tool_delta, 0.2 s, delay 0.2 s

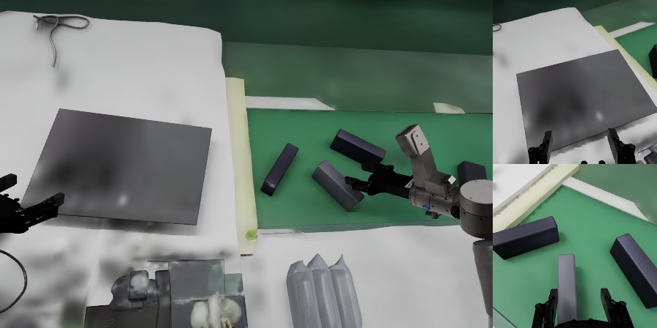R 348 616 364, -47 66 59, 78 1 62, 56. L -256 446 200, 27 57 78, 94 1 -33, 70. Camera 682, 11 85 51, 99 -13 0

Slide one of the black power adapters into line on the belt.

R509481517505498496500
